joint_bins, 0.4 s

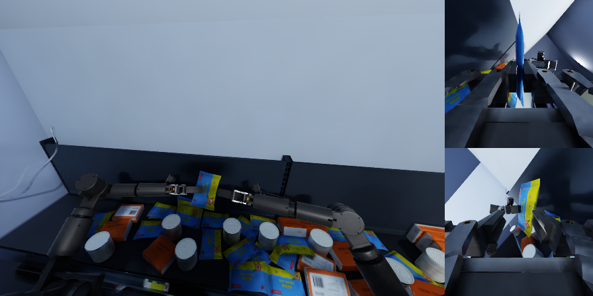R joints -69 72 73 -119 73 57 13, 503 -13 280, 41 90 -11, 63 -37 -69, 45. L joints -121 -92 92 -89 -85 86 14, 547 85 256, 4 -100 -3, -70 -5 71, 8. Torso joints 280. Base. Camera 107 -1 648, 90 -1 -44, 0 -100 1

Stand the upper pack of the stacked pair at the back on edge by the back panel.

106 118 88 130 123 45 149 149 160 123 114 111 104 113 103 7 132 128 128 128
